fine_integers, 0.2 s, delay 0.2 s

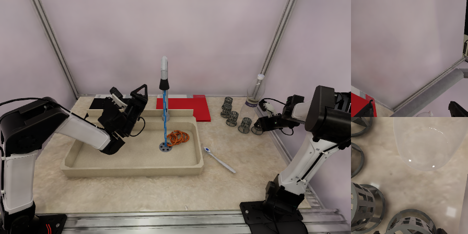R 387 -522 55, 65 18 -74, 28 -96 0, 44. L 398 49 251, 87 -36 34, -46 -31 83, 77. Camera -199 -35 638, 75 -7 -66, -7 -100 2
38668,-52232,5496,-28149,-3970,-10907,4441,39794,4907,25067,12769,4613,14211,7711

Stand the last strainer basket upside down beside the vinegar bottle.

38402,-52140,5009,-28216,-3851,-10571,0,39797,4801,24554,12910,4583,14180,7756
